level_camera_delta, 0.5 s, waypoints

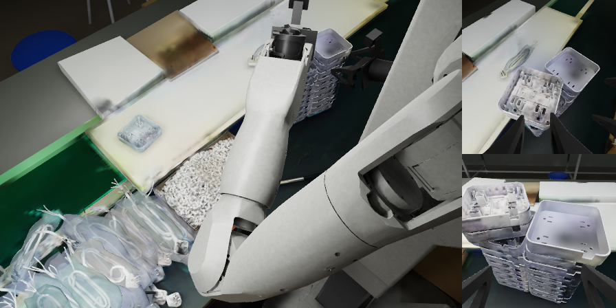R 313 740 828, -66 35 66, 71 0 71, 89. L 159 634 792, 22 55 81, 97 -5 -23, 25. Camera 980, 0 82 58, 100 0 0

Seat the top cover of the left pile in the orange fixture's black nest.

R498499499 L550553543477529512501
